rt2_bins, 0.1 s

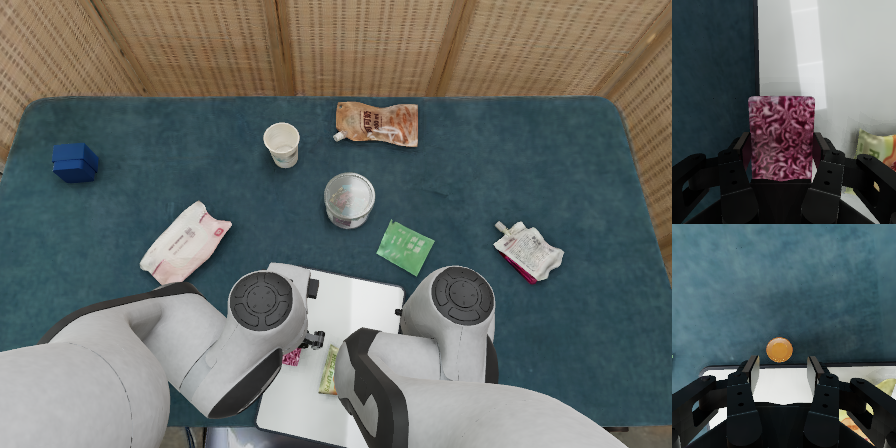R 324 -172 56, -1 0 -100, -97 22 1, 44. L 319 50 49, 0 0 -100, -18 -98 0, 52. Camera 218 -29 865, 37 0 -93, 2 -100 1

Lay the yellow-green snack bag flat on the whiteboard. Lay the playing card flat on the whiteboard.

0 128 128 128 128 128 127 121 128 128 128 128 128 128 128
